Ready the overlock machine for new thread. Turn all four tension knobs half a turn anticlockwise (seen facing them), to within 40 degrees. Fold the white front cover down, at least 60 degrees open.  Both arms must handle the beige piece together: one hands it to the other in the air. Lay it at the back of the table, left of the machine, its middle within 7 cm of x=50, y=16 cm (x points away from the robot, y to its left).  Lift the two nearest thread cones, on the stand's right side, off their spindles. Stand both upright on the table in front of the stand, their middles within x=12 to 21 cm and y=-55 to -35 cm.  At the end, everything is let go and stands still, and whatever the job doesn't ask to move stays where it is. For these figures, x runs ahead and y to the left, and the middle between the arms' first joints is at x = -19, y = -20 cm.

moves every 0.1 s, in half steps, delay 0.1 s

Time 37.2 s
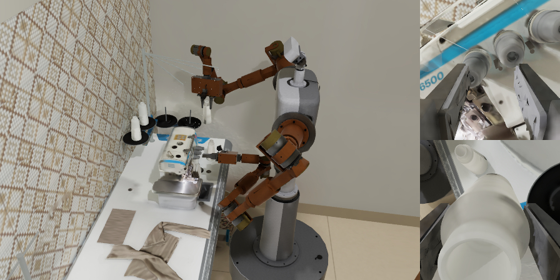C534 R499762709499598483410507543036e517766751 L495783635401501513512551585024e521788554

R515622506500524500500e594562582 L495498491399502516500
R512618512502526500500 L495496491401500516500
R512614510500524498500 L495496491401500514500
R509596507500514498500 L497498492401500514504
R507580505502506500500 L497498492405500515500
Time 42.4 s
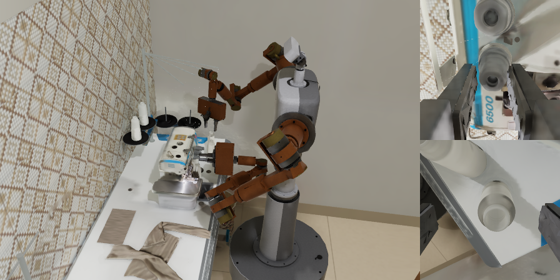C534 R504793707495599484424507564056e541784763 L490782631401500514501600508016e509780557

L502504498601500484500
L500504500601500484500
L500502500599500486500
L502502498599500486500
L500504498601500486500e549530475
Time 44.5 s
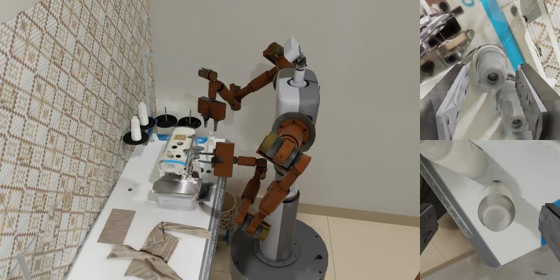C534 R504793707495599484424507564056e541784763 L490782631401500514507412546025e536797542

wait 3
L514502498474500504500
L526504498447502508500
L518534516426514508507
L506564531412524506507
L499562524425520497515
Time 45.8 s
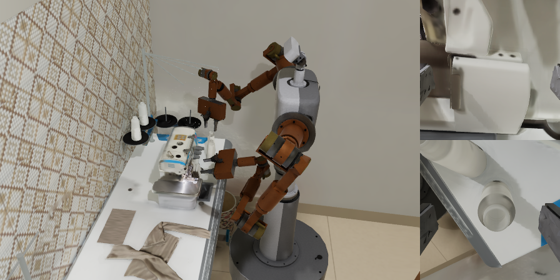C534 R504793707495599484424507564056e541784763 L494802637407532519516489598074e533795545

L501514506482498484500
hold
hold
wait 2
L488506500
L476510499
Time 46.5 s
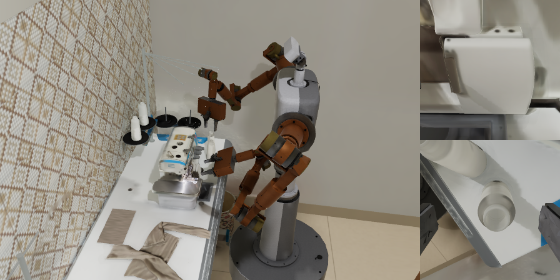C534 R504793707495599484424507564056e541784763 L494804638411543513514500599084e532794551

L472512500
L472512502
L474512504e472488500
L474512504e468486503
L482506503500500502495
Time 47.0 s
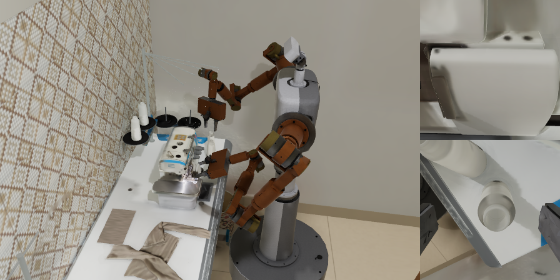C534 R504793707495599484424507564056e541784763 L487808638411543513514499599084e528793550

L496502501500500502495
L502500500500500500493
L500500500500500500493
L500500500500500500493
L500500500500500500493
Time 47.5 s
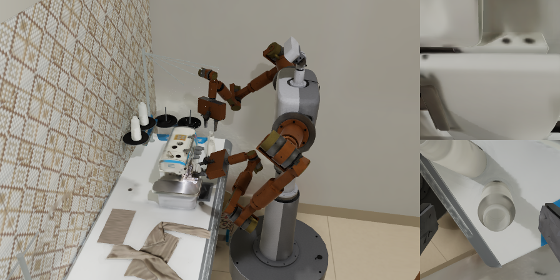C534 R504793707495599484424507564056e541784763 L486808639410543513514499599072e526792550

L500500498500500500493
L500500498500500500493
L500500500498500500493
L500500500498500500495
L500500498500500500507
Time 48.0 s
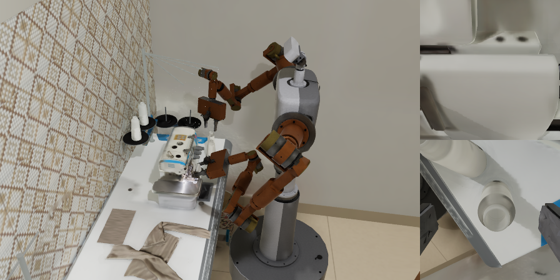C534 R504793707495599484424507564056e541784763 L486808639410542514515499599068e526792550

L516500496499500490500
L534502495497500482500
L540506494497500478500
L540510494497500478500
L540514494495498478500e504498514
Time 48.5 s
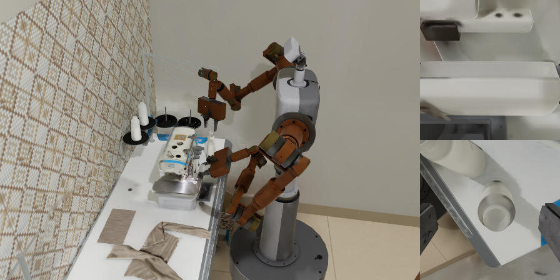C534 R504793707495599484424507564056e541784763 L491808638415552514515499599068e529793551

L540516494495498478500e500496514
L536518497497500478500
L534524495497500478500
L532528496497500482500
L530530496497500482500e500500498
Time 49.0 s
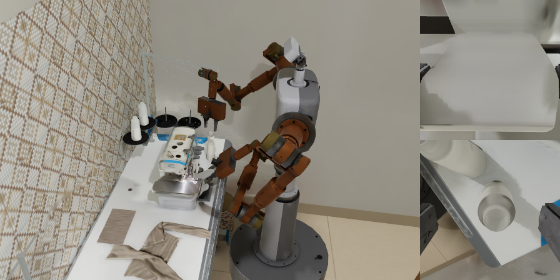C534 R504793707495599484424507564056e541784763 L501813637428568511514499599068e532793553

L525532494497500482500e492498497
L520532497498500486500
L512518498499500492516
L506504501500500498516
L500502500
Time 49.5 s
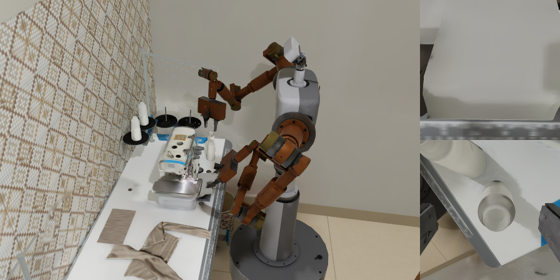C534 R504793707495599484424507564056e541784763 L507821635438578509514499599080e533794552

hold
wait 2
L498474502499500496500
L496448503499500492500
R499498476503514508500 L490422485500500488495e459478524
R497496454505528518500 L485408466499500482495e449472521
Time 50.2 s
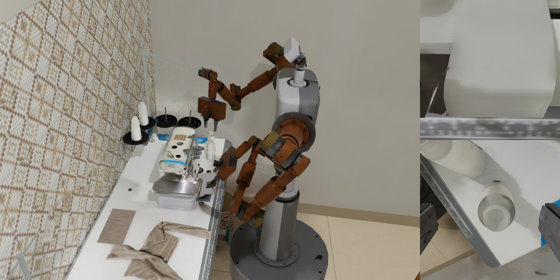C534 R504793707494599485425505566056e540784761 L507814634441581508514500599082e531793554

R497494424508542529495 L473420435497500482493
R496490402511556535495 L471436409497500480493
R495488392511556537493 L463448398497498478493
R493488394512556539493 L459452399499500480493
R493492422486552542493 L451460398497500480493e454488448
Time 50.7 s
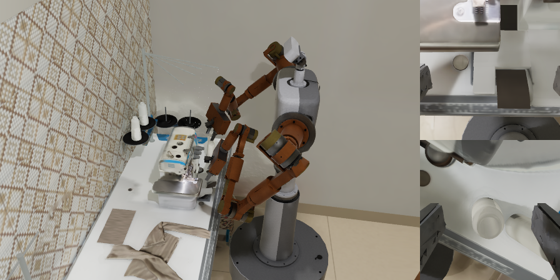C534 R503791684462592505467481593046e538787739 L499795613458590506514500599069e520789551

R495494450462548548493 L445468399497498480493e452486446
R496500468456548549493e566542511 L444472405498500484493
R496502468454546549494e569540514 L447476411498500484493
R494502471454548549494 L460482435498498488493
R494500471454548549495 L474488457499498492493
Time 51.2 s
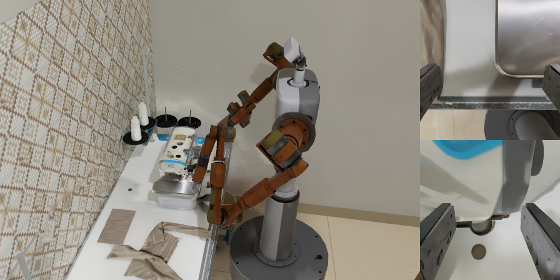C534 R500790672429570504514509599035e549794732 L486788589473596504514500599057e511786538

R495498466450540547500 L489494479499500496495
R497498466444534546500 L497498494
R497496466440528545500 Le490494487
R497494462436520545500 Le488492488
R497492462436518547500
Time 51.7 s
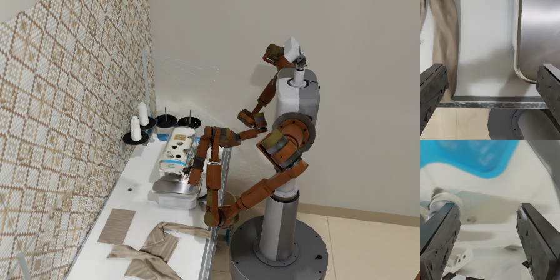C534 R498788662405531507529574561030e568801732 L483786583476597503513500599050e508785535

R497492464436518547500e561512473
R498492470449514538500e559510463
R501496478462512528500
R500498488480506515500
R501498496e511500492 Le493494493
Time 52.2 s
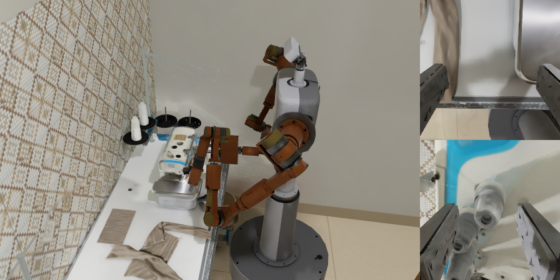C534 R497787654401501514503599515030e578803726 L483786583476597503513500599050e507785534

R500498498e511502494 Le493496493
hold
hold
hold
R488502502
R476504501
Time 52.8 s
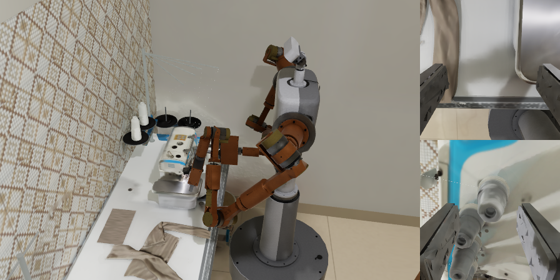C534 R497786654401500514502599514030e580804725 L483786583476597503513500599050e507784533

R486502500500500500495e511500494
R496500501500500500495e517502494
R500502502500502500493
R500500500500500500493
R500500498500500500493
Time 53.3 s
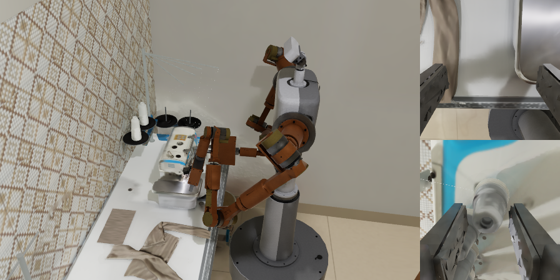C534 R494787654401500514502599515021e580804725 L483786583476597503513500599050e507784533

R500500500500500500493
R500498500498500500493
R500500500500500500495
R500500500500500500495
R500500500546500494507
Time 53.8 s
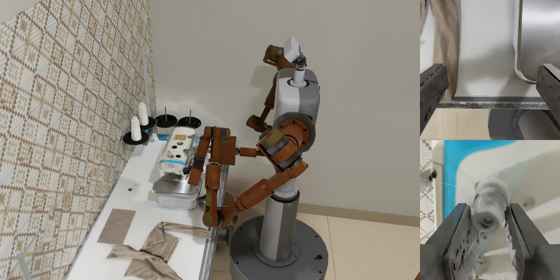C534 R494787654401500514502599514017e580804725 L483786583476597503513500599050e507784533

R500500500591500487500
R500500500599500486500
R500500500601500486500
R500500500601500486500e512502496
R500500500599500486500e518502495
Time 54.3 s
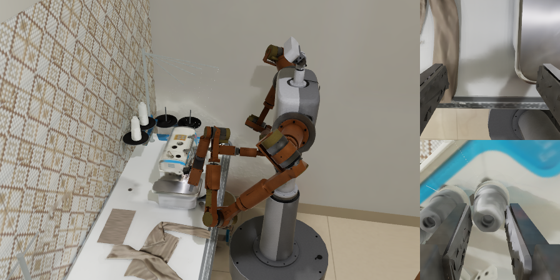C534 R494787654401500514512552585017e579803725 L483786583476597503513500599050e507784533

R500502498599500486500
R500500500599500486500
R500498500599500486500
R500500500599500486500
R500500500599500486500e512502496
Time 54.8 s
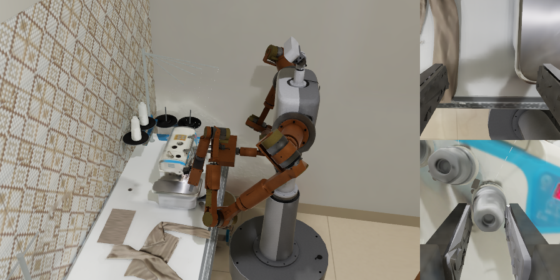C534 R495787654401501514513456589017e579803725 L483786583476597503513500599050e507784533

R500498500601500486500e516502496
R500500500601500486500
R500500500599500486500
R500500498599500486500
R500500498599500486500
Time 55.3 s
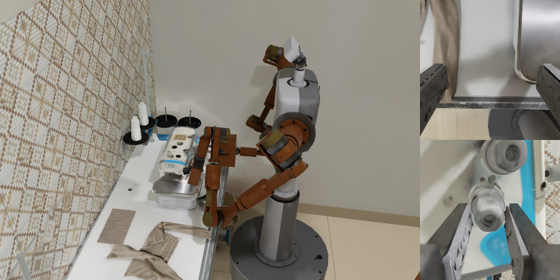C534 R495787654401501515502402519017e580804725 L483786583476597503513500599050e507784533

R500500500553500492500e512502498
R500500500508500499500e516502498
hold
hold
hold
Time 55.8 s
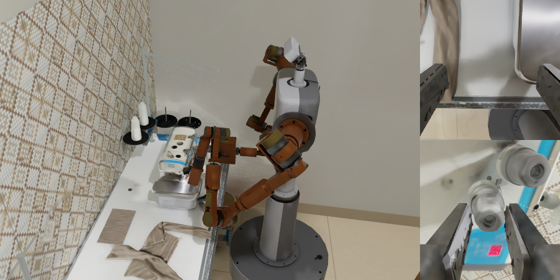C534 R495786654401500515496403476017e580804725 L483786583476597503513500599050e507784533

R500500500500500500514
R500500500500500500507
hold
hold
hold
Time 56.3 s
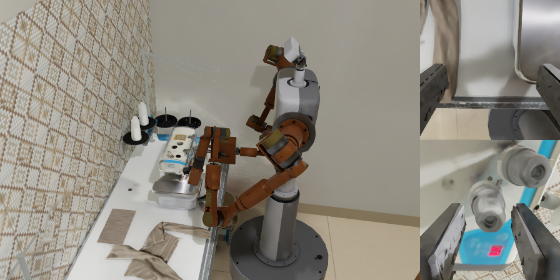C534 R495787654401500515496403476024e581804725 L483786583476597503513500599050e507784533

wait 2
R512500496470500504500
R525498492443500508500
R519498491421500511500
R507498493403500514500e525502490
R501496494401500514500e523500491
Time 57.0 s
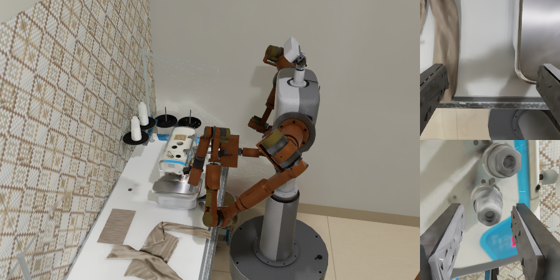C534 R498786653401500514503404527024e583804723 L483786583476597503513500599050e507784533

R499496494401500514500
R499494492401500514500
R499494490401500514500
R499496490401500514500
R499496492401500514500
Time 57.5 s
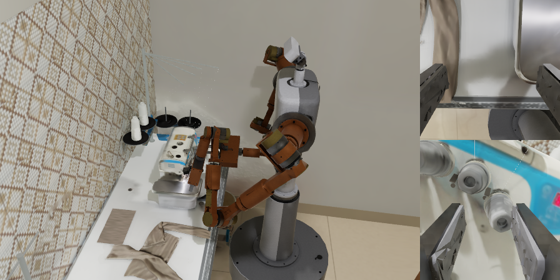C534 R498785651401501514513472595024e586804720 L483786583476597503513500599050e507784533

R497494492401500514500
R497494492401500514500
R497494492399500514500
R497494490399500514500
R497494490403500514500
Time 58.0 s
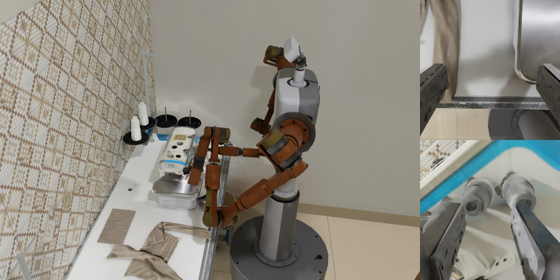C534 R497784648401501514511566574024e586803718 L483786583476597503513500599050e507784533

R497494492407500513500
R497496494429500510504
R497498496450500507500
R498498498476500503500
hold
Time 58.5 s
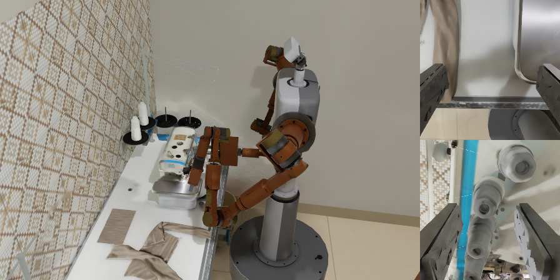C534 R496783647401501514503599515028e586803716 L483786583476597503513500599050e507784533

hold
hold
R494498501
R486496502
R484498504
R484500504
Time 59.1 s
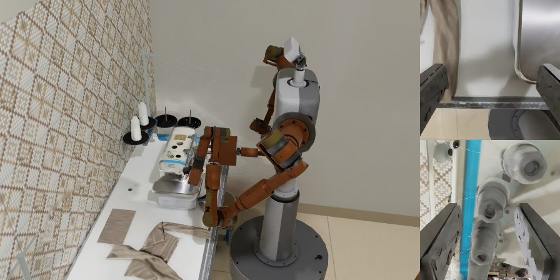C534 R495782647401501514503599514028e585803716 L483786583476597503513500599050e507784533

R490500501500500500495
R496500501500500500495
R500500500500500500493
R500500500500500500493
R500500500500500500493
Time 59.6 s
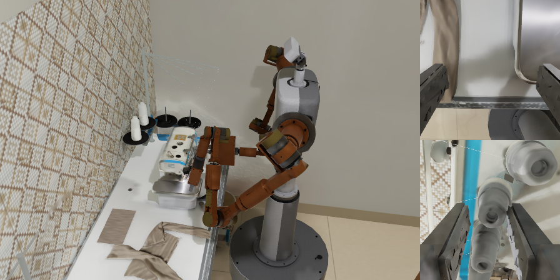C534 R493782647401501514503599514019e584803716 L483786583476597503513500599050e507784533

R500500500500500500493
R500500500500500500495
R500498500500500500495
R500500500500500502495
R500500500546500494507
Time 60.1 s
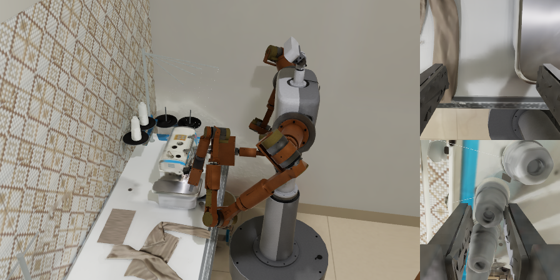C534 R493782647401501514503599514016e584803716 L483786583476597503513500599050e507784533

R500498500591500487500
R500500500599500486500
R500500500601500486500e477498505
R500500500601500486500e475498506
R498500500599500488500
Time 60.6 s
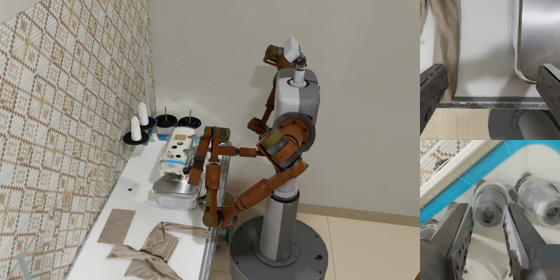C534 R493783647401501514513552584016e581803716 L483786583476597503513500599050e507784533

R500500498599500486500
R500498498599500486500
R500498500599498486500
R500500500601498486500
R500500498599500488500
